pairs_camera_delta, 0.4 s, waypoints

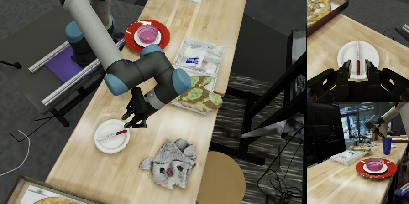R -104 74 822, -69 51 52, -31 -85 43, 27. Camera 900, 0 -46 -89

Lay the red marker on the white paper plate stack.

position x=+5 y=-15 z=-24 rotation rx=-0.1 ry=+0.0 rz=-0.2 grip=+1
